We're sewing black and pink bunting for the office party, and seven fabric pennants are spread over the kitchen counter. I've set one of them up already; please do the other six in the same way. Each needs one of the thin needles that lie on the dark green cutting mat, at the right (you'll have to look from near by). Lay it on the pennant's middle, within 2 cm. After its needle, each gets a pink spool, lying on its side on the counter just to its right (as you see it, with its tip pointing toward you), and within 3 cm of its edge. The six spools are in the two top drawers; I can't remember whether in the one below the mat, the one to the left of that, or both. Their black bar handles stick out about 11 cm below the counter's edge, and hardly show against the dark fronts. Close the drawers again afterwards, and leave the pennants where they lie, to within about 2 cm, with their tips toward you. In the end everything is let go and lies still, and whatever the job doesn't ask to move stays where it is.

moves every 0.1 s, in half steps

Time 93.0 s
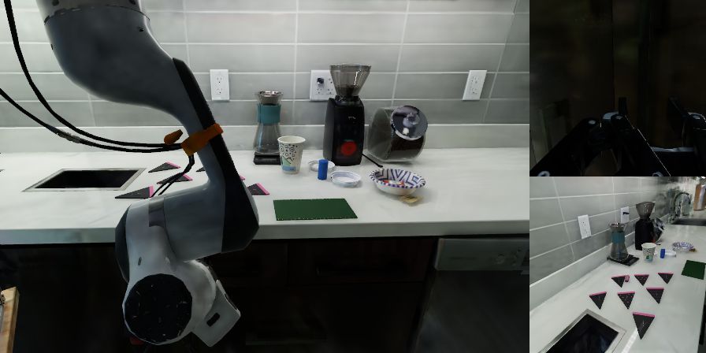C523 R472612374495560580500420560042e430463336

R513510527508502493500
R513510527508502493500
R511510526508502493500
R512506521508502493500
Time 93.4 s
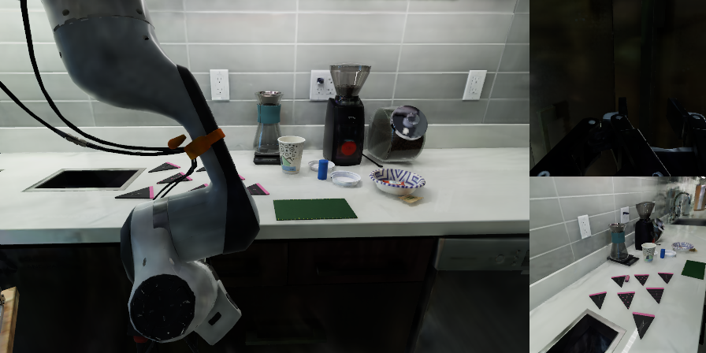C523 R472614376495560580500420560042e431465338

R511502518508502493500
R511498516508502493500
R512496514509502492500
R512494514509502492500
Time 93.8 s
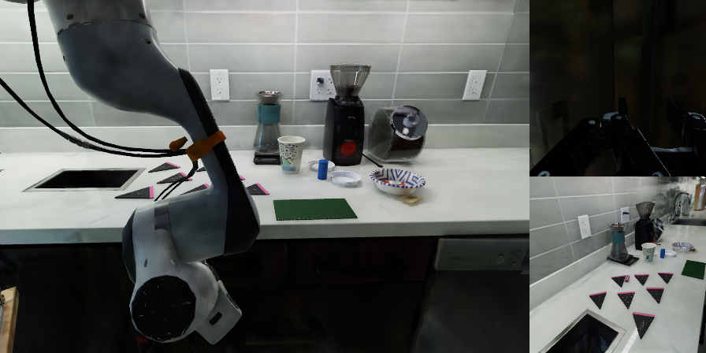C523 R472615377496559581499419559042e432465338

R510496510506502495500
R506496505
R503498502
hold
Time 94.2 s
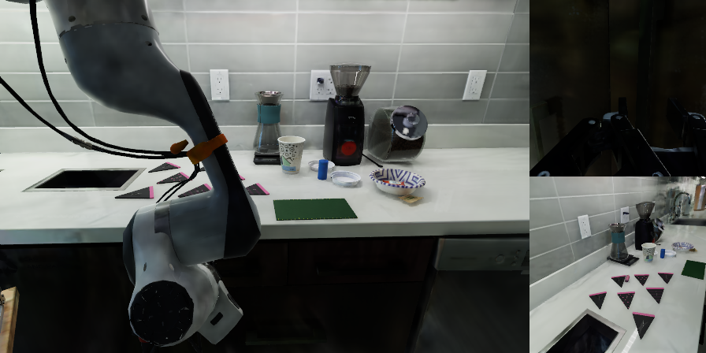C523 R473614378497557582498418557042e433466338

hold
hold
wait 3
R499512519
R497526538
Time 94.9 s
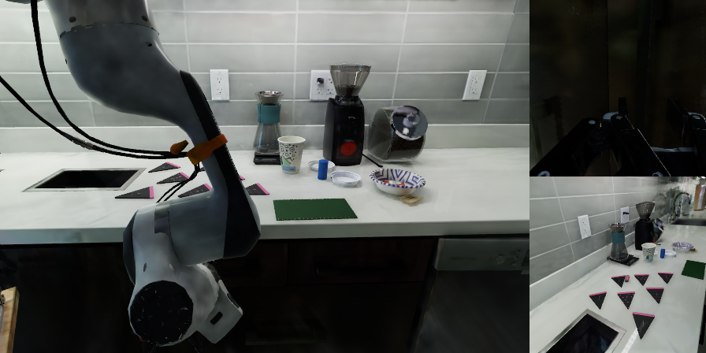C523 R473615379498557582498418557042e433466338

R498530540
R498532533
R500526517
R502516507
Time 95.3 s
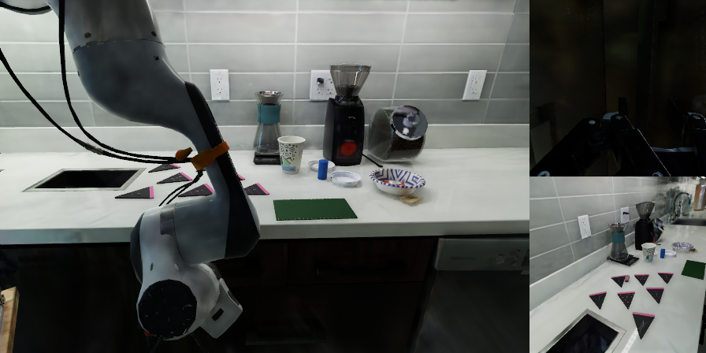C523 R473618384497556583499417556042e434469341

R502510504
R500504503
R500504503498498499460
R500504503498498499460
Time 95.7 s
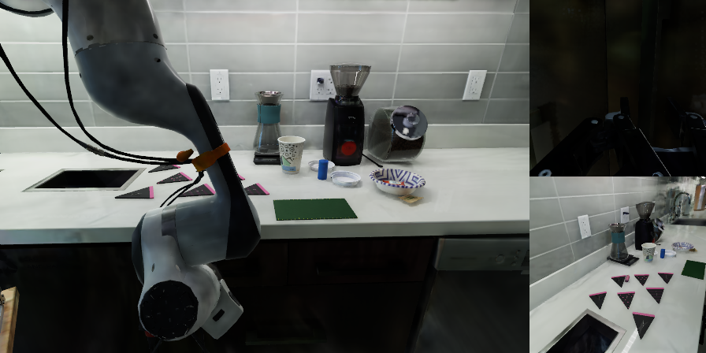C523 R473618384497556583499417556034e434469341

R499504502498498499461
R497504500498500499471
R498504499498500499480
R497500500498500499484
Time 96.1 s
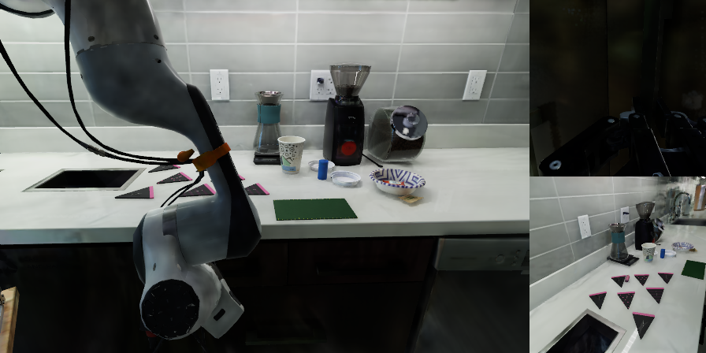C523 R473619384497557582498418557017e434470341

R497500500498500499484
R497500500498500499484
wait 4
R498500489
R499500477
R499500447
R501500418
R501500391
R502500370
R503500361
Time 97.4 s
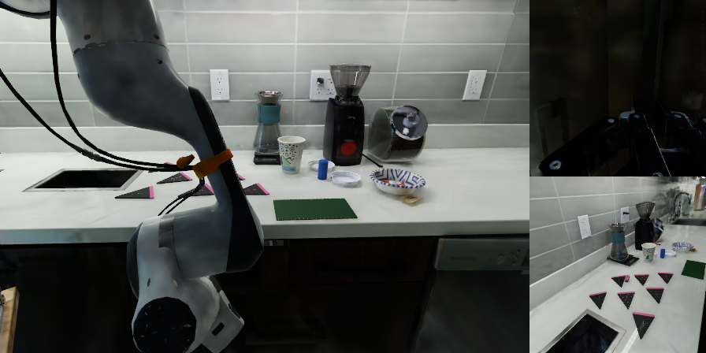C523 R473619375497557582498418557017e436470339

R503500358
R503500365
R503500371
R503500375
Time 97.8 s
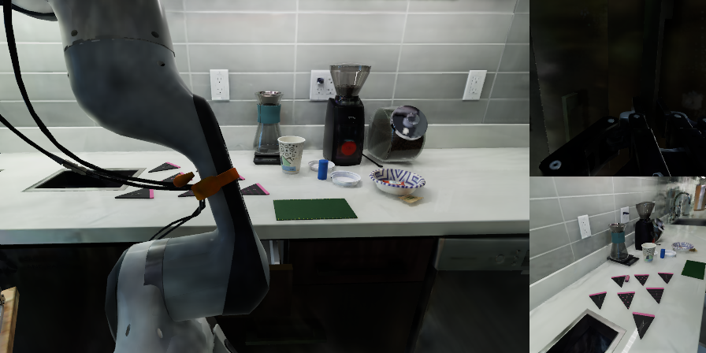C523 R474619359497557582498418557017e441470333

R501500377
R501500377
R503500375
R501500377
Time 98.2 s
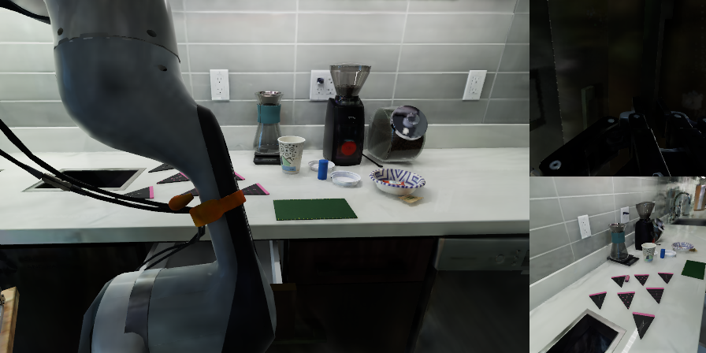C523 R475619345497557582498418557017e445471328

R502500382
R500500406
R501500418
R501500431
